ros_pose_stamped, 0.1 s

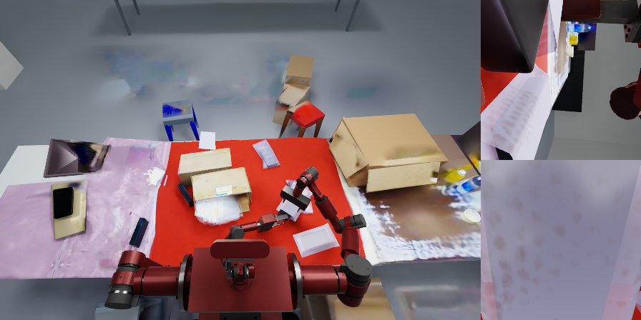R 434 -306 96, 0 0 -100, -59 -81 0, 91. L 346 -248 102, 25 -96 -13, 3 -13 99, 75. Camera -90 -1 1381, 55 0 -83, -1 -100 0
right_pose: {position: {x: 0.4337, y: -0.3063, z: 0.0962}, orientation: {x: 0.951, y: -0.310, z: -0.001, w: 0.001}}
right_gripper: {position: 0.0909}
left_pose: {position: {x: 0.3464, y: -0.2477, z: 0.1019}, orientation: {x: 0.747, y: 0.094, z: 0.085, w: 0.653}}
left_gripper: {position: 0.0752}

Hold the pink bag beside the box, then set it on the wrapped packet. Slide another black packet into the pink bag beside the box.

right_pose: {position: {x: 0.4414, y: -0.3046, z: 0.0842}, orientation: {x: 0.956, y: -0.294, z: -0.001, w: 0.002}}
right_gripper: {position: 0.0696}
left_pose: {position: {x: 0.3525, y: -0.2503, z: 0.0929}, orientation: {x: 0.749, y: 0.097, z: 0.086, w: 0.650}}
left_gripper: {position: 0.0744}
